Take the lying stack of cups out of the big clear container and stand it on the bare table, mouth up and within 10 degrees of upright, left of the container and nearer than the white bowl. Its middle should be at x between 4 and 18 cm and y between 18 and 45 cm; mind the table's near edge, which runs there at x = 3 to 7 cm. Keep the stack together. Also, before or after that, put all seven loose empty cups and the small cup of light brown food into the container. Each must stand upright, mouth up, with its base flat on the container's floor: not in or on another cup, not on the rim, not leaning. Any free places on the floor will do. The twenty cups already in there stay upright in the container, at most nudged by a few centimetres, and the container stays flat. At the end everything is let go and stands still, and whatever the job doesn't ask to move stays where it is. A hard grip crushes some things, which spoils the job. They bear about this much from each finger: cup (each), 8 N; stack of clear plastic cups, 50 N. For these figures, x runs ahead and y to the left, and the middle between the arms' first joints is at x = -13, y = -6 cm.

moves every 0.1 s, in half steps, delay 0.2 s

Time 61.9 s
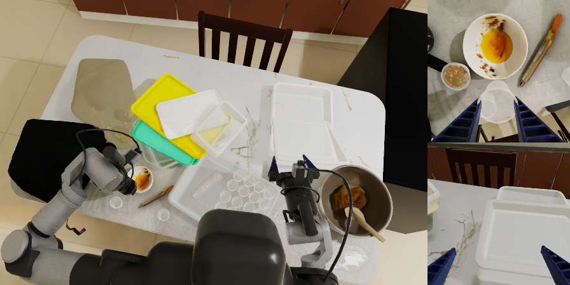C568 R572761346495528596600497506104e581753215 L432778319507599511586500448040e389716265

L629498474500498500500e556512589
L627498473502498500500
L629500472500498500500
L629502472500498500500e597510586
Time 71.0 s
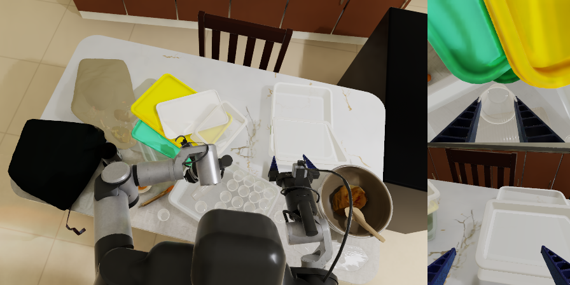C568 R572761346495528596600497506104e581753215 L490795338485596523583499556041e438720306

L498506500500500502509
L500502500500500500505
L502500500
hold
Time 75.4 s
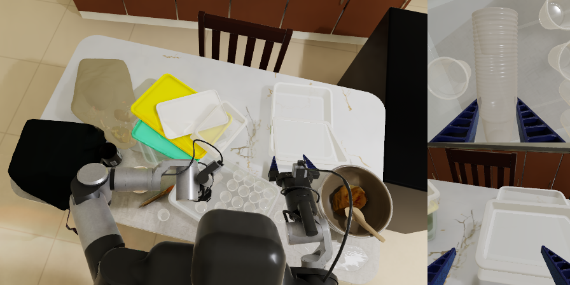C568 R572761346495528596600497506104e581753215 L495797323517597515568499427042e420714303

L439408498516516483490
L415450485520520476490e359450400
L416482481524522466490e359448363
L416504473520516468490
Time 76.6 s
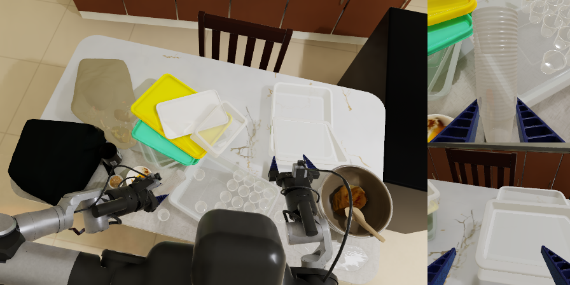C568 R572761346495528596600497506104e581753215 L462779318563567540553501415041e383683260

L432506491519484471490
L405514485524470466490
L393512484533460462490
L389518483534452467490
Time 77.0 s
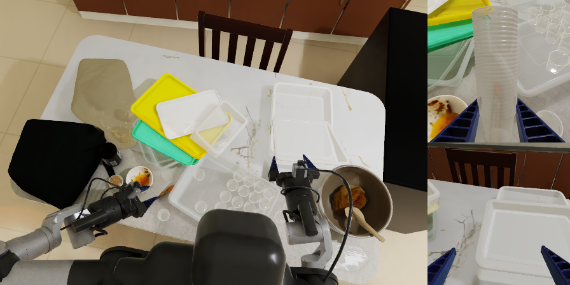C568 R572761346495528596600497506104e581753215 L451779317570548553560500420041e381692245

L397516483533450471490e548602404
L407514485534446475490e562602418
L415514487535444479490
L418514490537442484490
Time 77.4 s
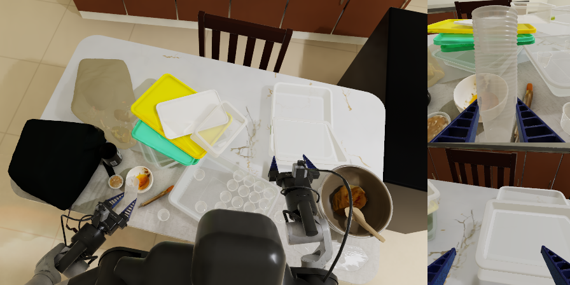C568 R572761346495528596600497506104e581753215 L430781314554514583584501445041e389712222

L418514492535440490490
L411518494530448494490
L404524497525454498490
L422532501515472499490
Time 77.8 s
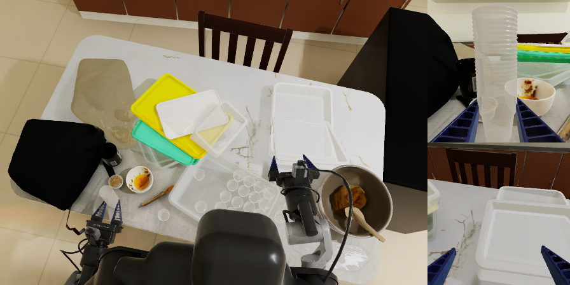C568 R572761346495528596600497506104e581753215 L412784311515486598599500485041e406733212

L451540501506490501490
L473532502
L493528505
L502514502e516514512
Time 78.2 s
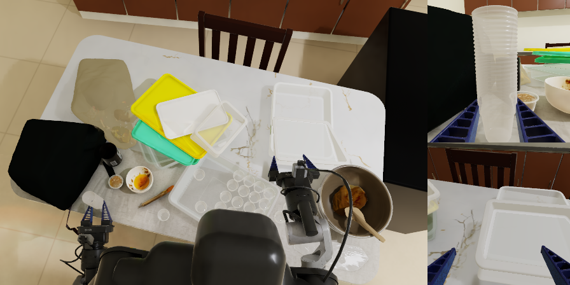C568 R572761346495528596600497506104e581753215 L398790310498476597600500502041e414744220

L502504502e511506498
L496498501
hold
hold
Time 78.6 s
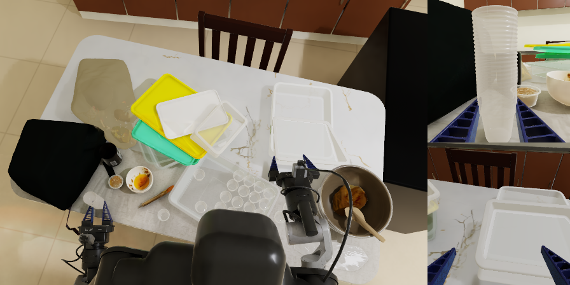C568 R572761346495528596600497506104e581753215 L398793311498476597600501502041e417747223

hold
hold
L500500502500500498535
L500502500500500498535
L500502500500498500524
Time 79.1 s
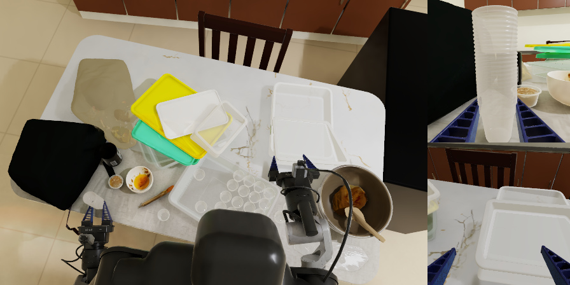C568 R572761346495528596600497506104e581753215 L398793311498476597600500502046e417747223

L500502500500500500507
hold
hold
hold
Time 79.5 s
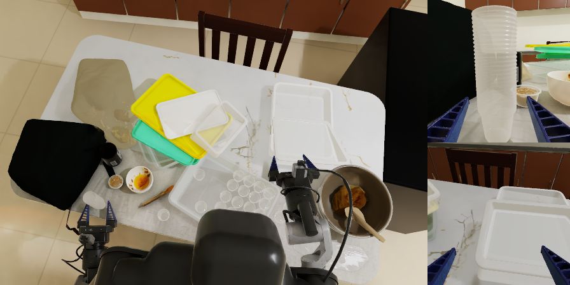C568 R572761346495528596600497506104e581753215 L398793311498476597600500502072e417747223

hold
L501498488
L501496476
L512496447498500500500
L523494425496500499500
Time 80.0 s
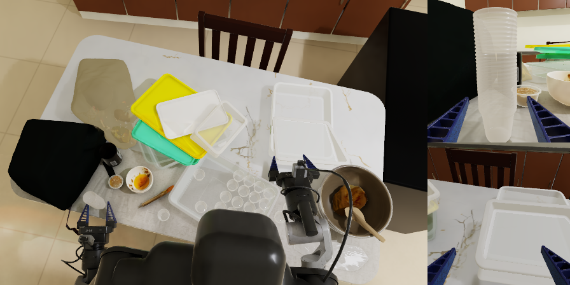C568 R572761346495528596600497506104e581753215 L398793309498476597600500502072e417747222

L562504428480508499500
L597512444465516500500
L609510455452524502500e493400396
L603510462446528502500e480388416
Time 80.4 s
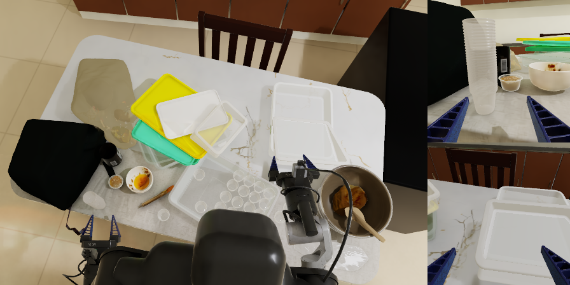C568 R572761346495528596600497506104e581753215 L406794297502487599600501498072e417739209

L592502465445528508500
L600506465444530512500
L602504466446530512500
L597502469449528515500
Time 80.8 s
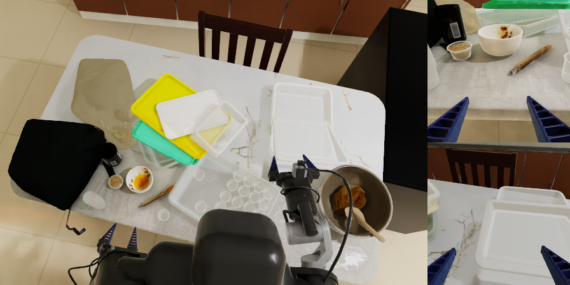C568 R572761346495528596600497506104e581753215 L427798289521528594598501478072e412718194

L566494501457526517500
L538486529462524516500
L495478558461526520500
L464472576460528524500
